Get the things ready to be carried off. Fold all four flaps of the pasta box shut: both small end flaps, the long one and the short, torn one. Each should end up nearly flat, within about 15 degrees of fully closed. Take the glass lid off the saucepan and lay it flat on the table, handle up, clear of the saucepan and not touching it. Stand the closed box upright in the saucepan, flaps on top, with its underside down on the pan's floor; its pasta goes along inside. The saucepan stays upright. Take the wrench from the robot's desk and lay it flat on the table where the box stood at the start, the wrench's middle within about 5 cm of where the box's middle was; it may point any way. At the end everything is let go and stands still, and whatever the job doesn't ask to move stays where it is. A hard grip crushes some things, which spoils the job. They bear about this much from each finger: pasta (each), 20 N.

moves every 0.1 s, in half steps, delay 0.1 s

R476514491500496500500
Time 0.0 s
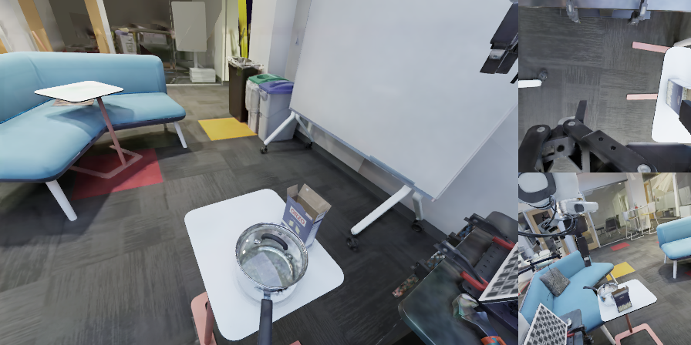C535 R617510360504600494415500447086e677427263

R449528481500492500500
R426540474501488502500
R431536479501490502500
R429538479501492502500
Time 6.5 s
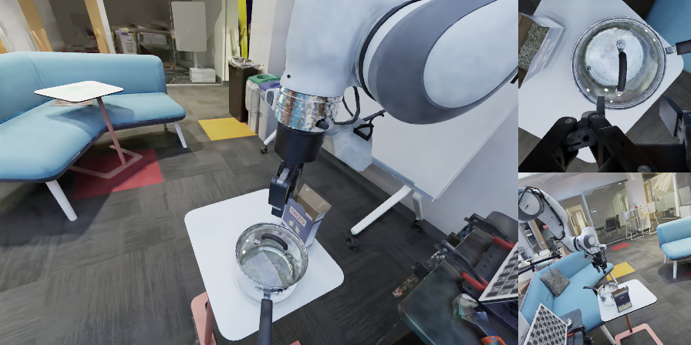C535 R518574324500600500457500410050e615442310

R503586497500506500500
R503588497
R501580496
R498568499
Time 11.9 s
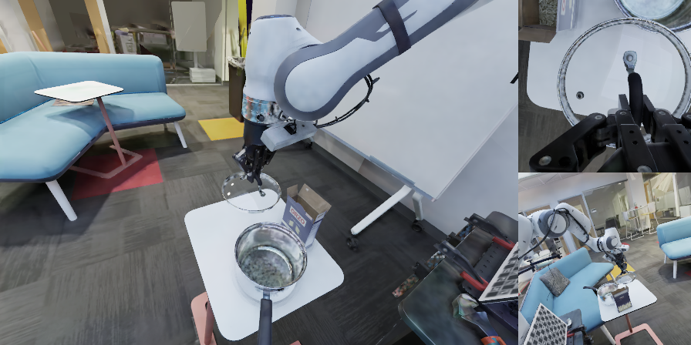C535 R503587363500600503424502435013e601466323

R472568531492518500490
R476578524492516500490
R478576512492512500490
R480578504494512500490
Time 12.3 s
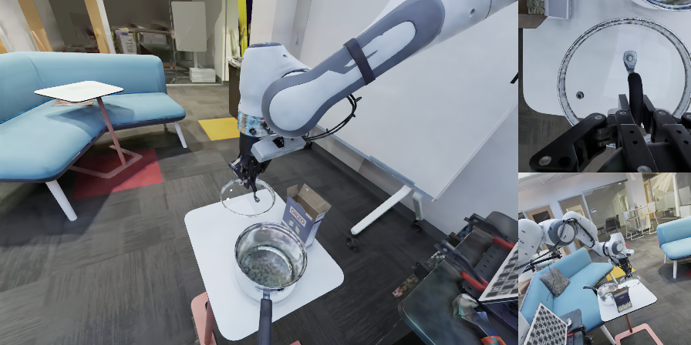C535 R502598368501600502420502440013e598475325

R479578500495510503490
R478572498495510503490
R480548498495508503490
R479538500496508505490
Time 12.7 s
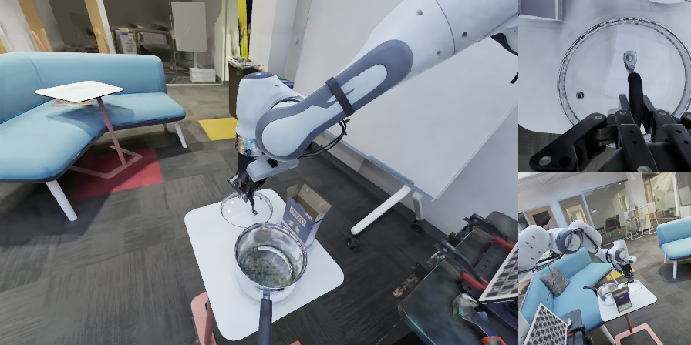C535 R502613368502600501418503443013e595485326

R480528503496508505490
R481526501496508505490
R484522499497506503490
R484520499497506503490
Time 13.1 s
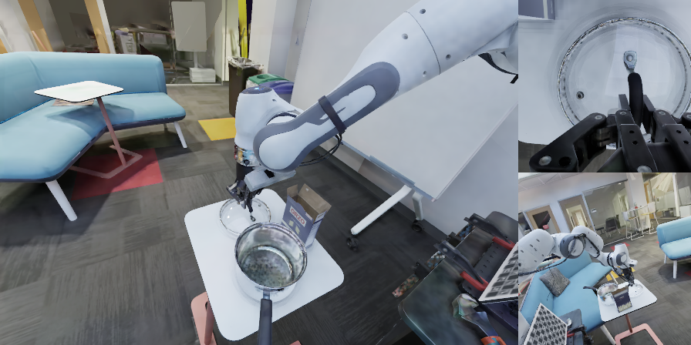C535 R502618368502600502417502444013e594490326

R484510499497506503490
R485508500495504503490
R485506500494504505490
R487506500494504505490
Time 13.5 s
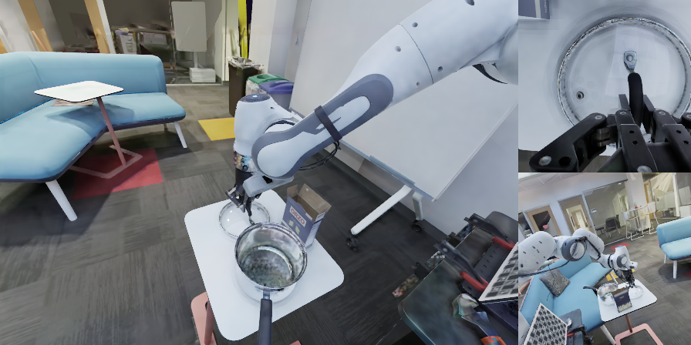C535 R501622368502600502417502445013e593494326

R488508498495504503490
R488508498495504503490
R490506497495504503490
R493506496495504503490
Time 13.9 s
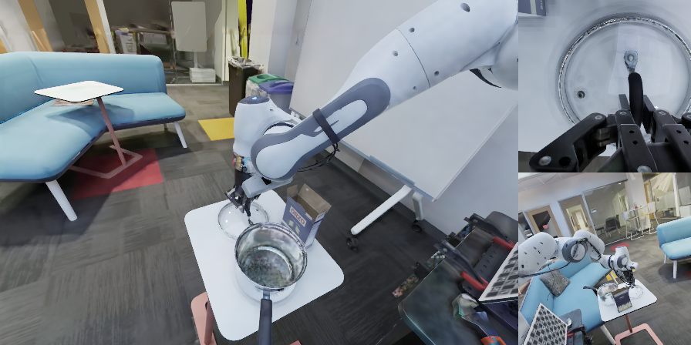C535 R500623369501600502416502445013e593495326

R493504494495502503490
R493504494495502503490
R495504494495502503490
R495504494495502503490
R495504494
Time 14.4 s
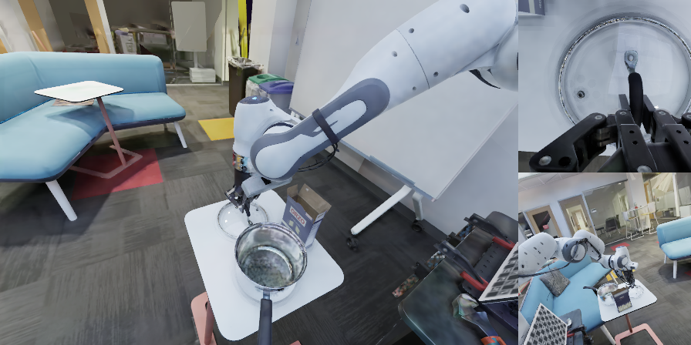C535 R500623369501600501416501446013e593496326

R495504494
R497504495
R499504496
R499504498
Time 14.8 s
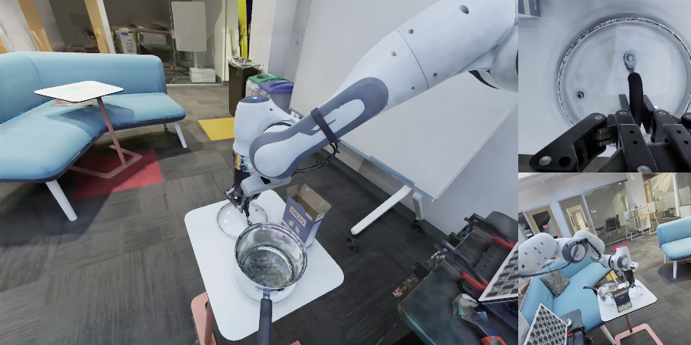C535 R500623368500600500416500446013e593496326

R501504498
R501504498500500500527
R501504498501500498527
R501504498501500498527
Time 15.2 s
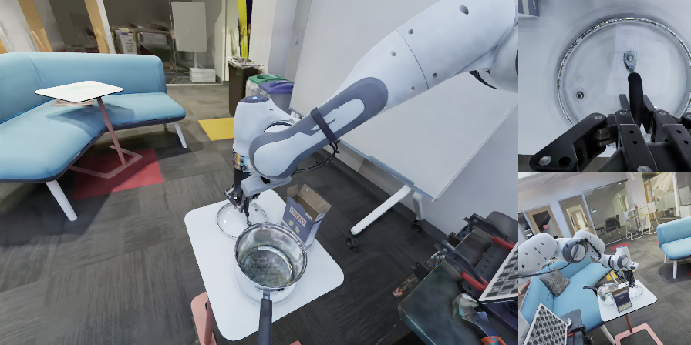C535 R500623368500600500416500446018e593496326

R499500502500500500518
R500492506500500500509
R500490508
R502490507
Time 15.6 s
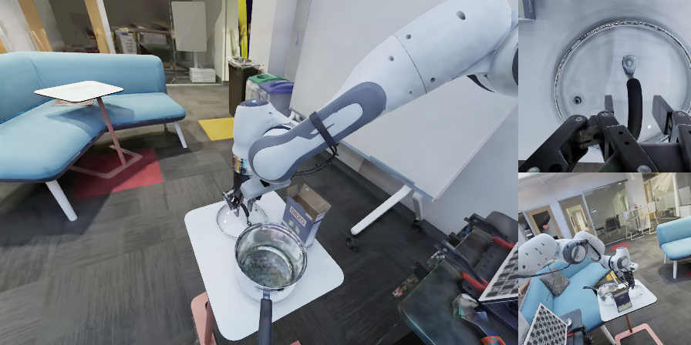C535 R499624367500600500416500446041e593497326

R503494503
R506496500
R506496500
R505496497
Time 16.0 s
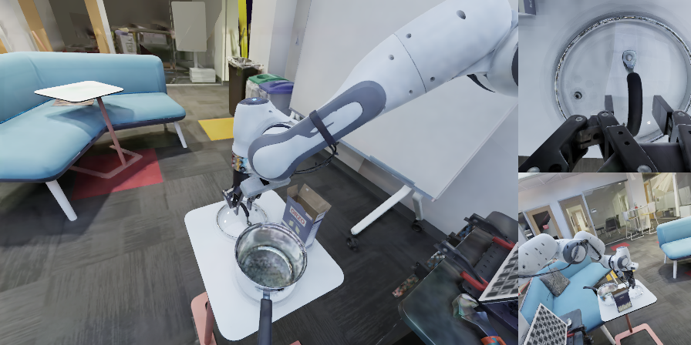C535 R499624368499600500416499446041e593497326

R505496497
R506458495
R506418495
R514384494
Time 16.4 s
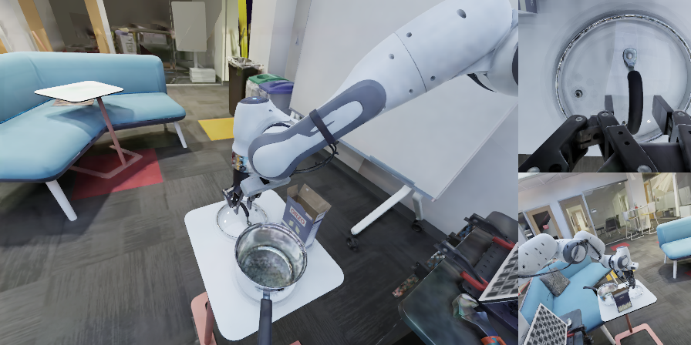C535 R498621369499600500416499446041e593494326

R528364490
R556364481
R580370476
R603398470
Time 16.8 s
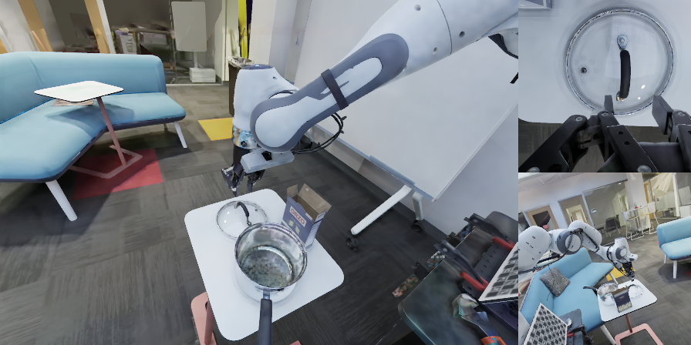C535 R499604370498600501416499446041e596483326

R614420467
R615440465
R615456465
R615464465
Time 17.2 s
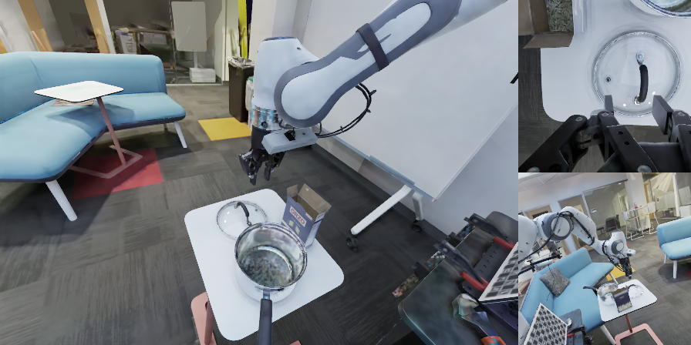C535 R513592369501600500416501446041e604464325

R612470467
R605470469
R592472471
R579474473
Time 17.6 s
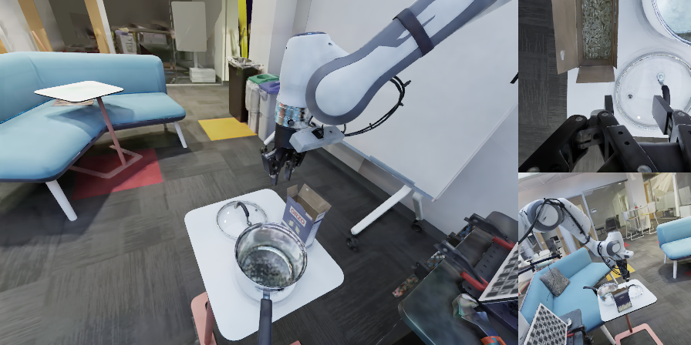C535 R527589367502600499416501446041e610454323

R564476475
R551480477
R535484481
R527486485
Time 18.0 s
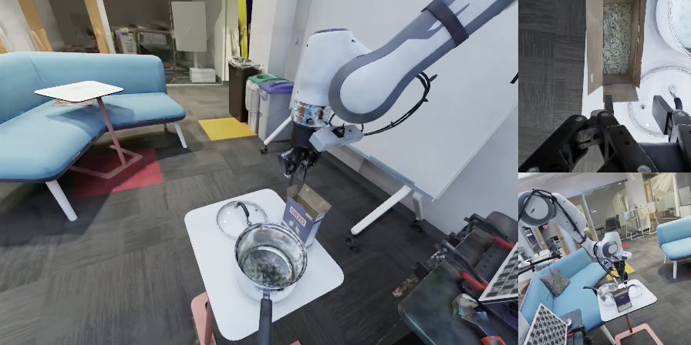C535 R535587365502600499416501446041e615449322

R523486486
R520488487
R520488487
R522488488
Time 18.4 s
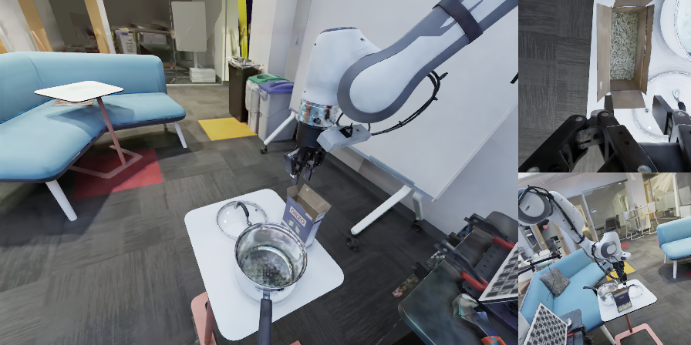C535 R538587365502600499416501446041e617447321

R522488488
R515488490
R509490490
R505490491
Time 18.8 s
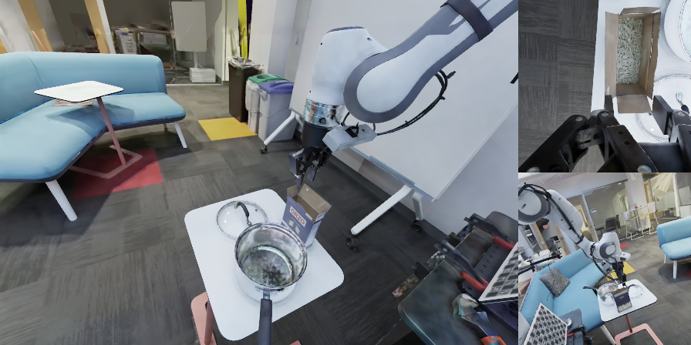C535 R541586364502600499416501446041e618445320

R501492490
R500492492
R500492492
R502494492
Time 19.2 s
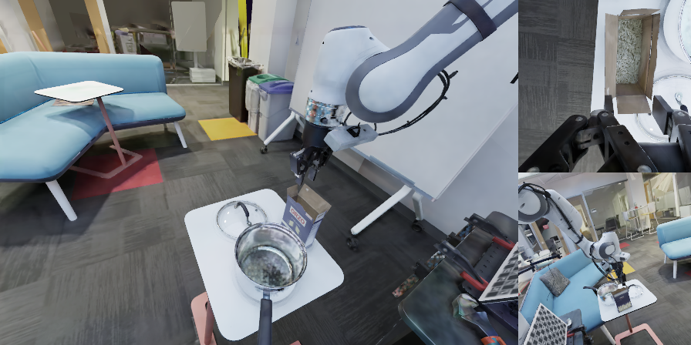C535 R540586364501600499416500446041e619445320

R504494495
R502496499
hold
hold
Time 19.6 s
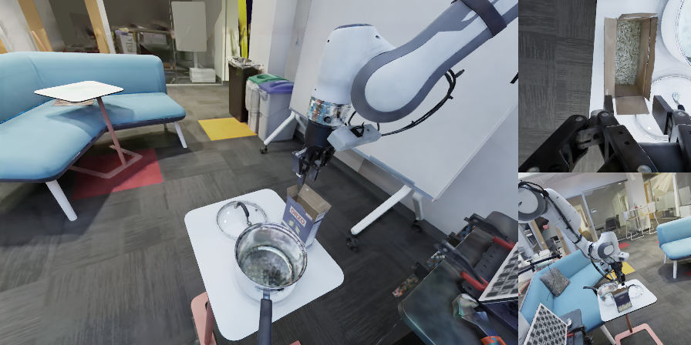C535 R541585363500600499416500446041e620444320

hold
hold
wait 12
R479514521500500500460
R460524542500500500460
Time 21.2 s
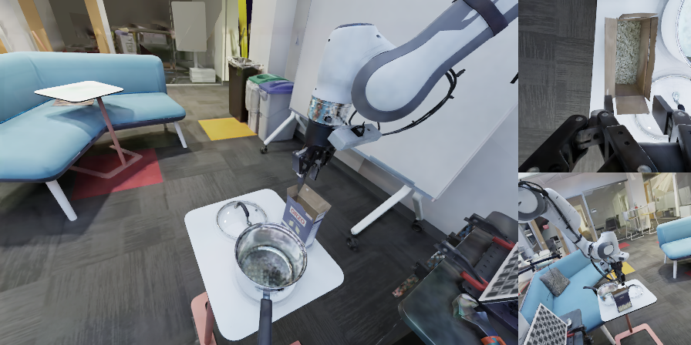C535 R541585363500600499416500446038e619445320

R457526548500500500462
R448536562501500498472
R444540569499500496481
R451534560499500496491
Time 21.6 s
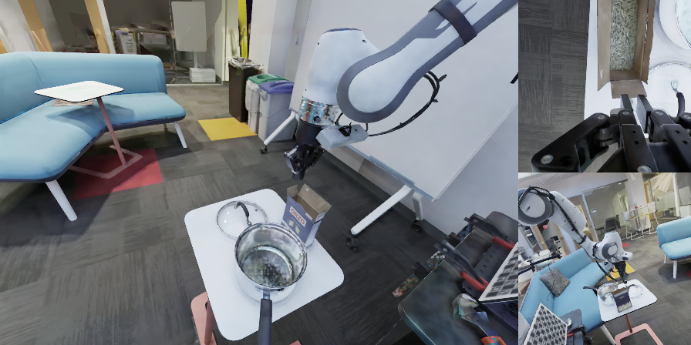C535 R534588370498600500416498446000e616449324

R463542547
R478550531
R495546509
R508536494
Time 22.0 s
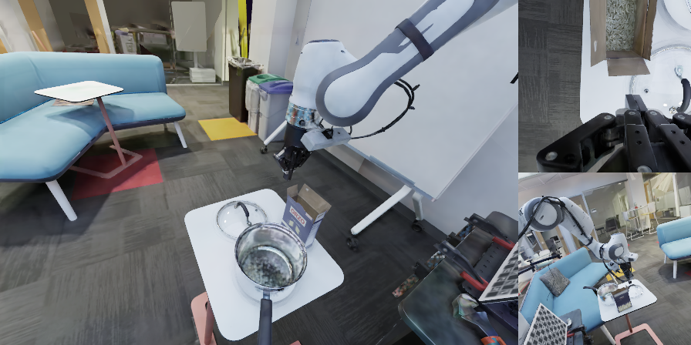C535 R530594374498600499416498446000e612456327

R517522478
R523508465
R533502451
R542496444
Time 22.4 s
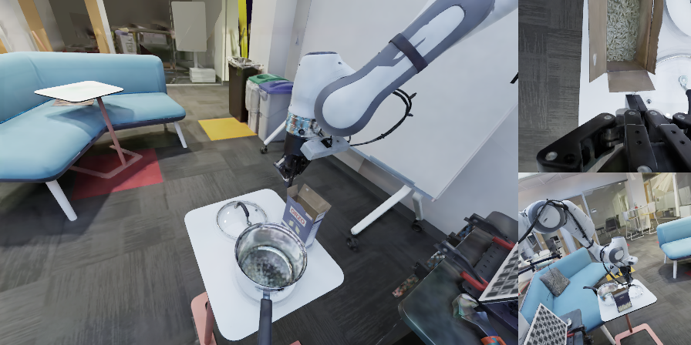C535 R532598371499600498416498446000e611457328

R546496445
R545494449505504497500
R539492461505504497500
R534494469505504497500
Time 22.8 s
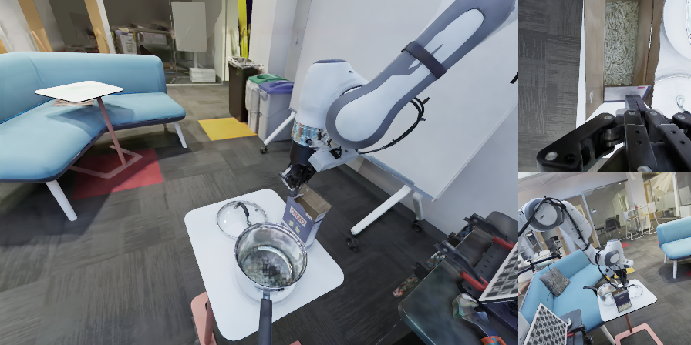C535 R535600364499600498417498445000e611455326

R532496476505504497500
R529496481505504497500
R521498492505502497500
R515500500505502497500
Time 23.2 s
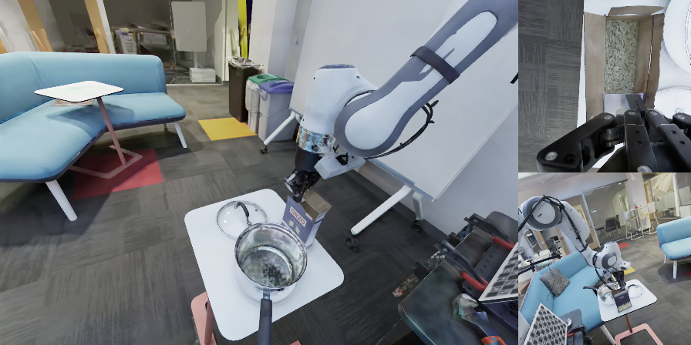C535 R538602360499600497416498445000e612454325

R508502507507502498500
R505506510507502498500
R503510511507502498500
R503512509505502497500
